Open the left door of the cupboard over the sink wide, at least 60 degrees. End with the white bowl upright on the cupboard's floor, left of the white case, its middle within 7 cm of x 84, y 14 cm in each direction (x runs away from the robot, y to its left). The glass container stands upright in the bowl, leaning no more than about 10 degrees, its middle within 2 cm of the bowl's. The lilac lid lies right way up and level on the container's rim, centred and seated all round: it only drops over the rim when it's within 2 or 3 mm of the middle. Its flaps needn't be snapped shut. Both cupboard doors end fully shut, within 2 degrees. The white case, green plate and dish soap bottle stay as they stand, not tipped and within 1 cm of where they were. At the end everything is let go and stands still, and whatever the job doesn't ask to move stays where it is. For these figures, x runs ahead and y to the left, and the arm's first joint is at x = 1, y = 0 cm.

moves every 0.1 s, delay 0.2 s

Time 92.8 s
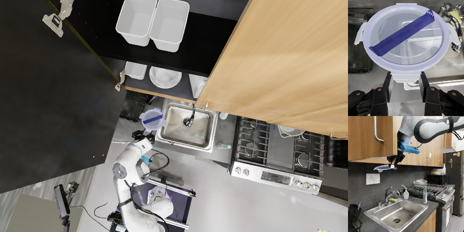C579 R464724266518581556595499470041e484681115

R503415497522505492490
R502415498522505492490
R502414500523505493490
R501414502524505493490e480503490
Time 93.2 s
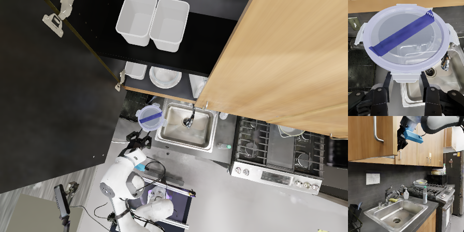C579 R464700264525566570595498468041e483683107

R504418516523504493490e478497502
R506422529523503493490
R510442543517502495490
R511461554511501498490
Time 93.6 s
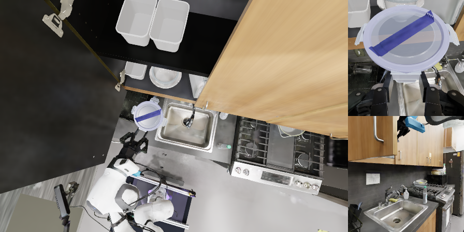C579 R465676263532549581593498464041e479684104

R510475561506500500490
R506482553504500501490
R507485554504499500490
R507486554504499500490
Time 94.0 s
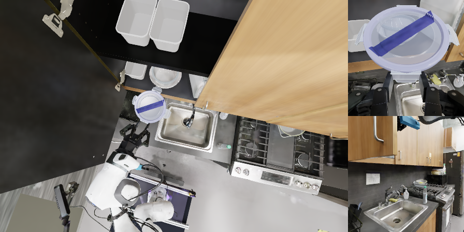C579 R469666272535542584592499462041e475682110

R510487557503498500490
R508488549503498499490
R508489551503498499490
R508490553503498499490
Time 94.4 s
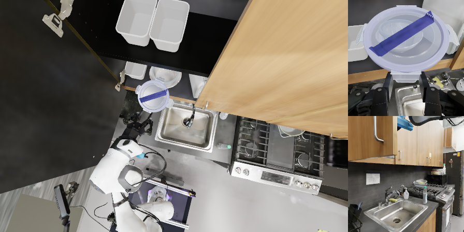C579 R473665286536543583592500461041e474678122

R509490556503498500490
R507491549504498500490
R508492551504497500490
R508494553504497500490
